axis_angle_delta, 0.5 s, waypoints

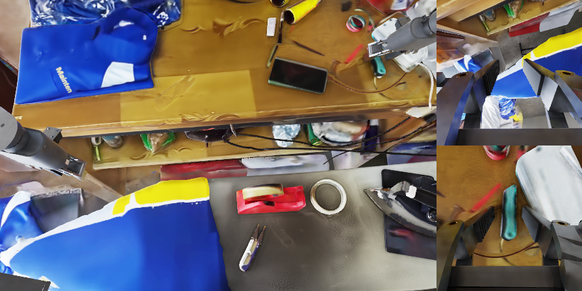R 773 -349 22, 33 2 -95, 6 -100 0, 50. L 490 391 62, 0 1 -100, -25 -97 0, 41. Camera 311 96 685, 34 -3 -94, -5 -100 1

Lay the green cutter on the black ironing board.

right position: -0.2 -0.2 0.0; rotation: -0.55 0.82 -0.17 0.4; gripper: 0.0
left position: 0.0 0.0 0.0; rotation: 0.71 0.70 -0.06 0.1; gripper: 4.2
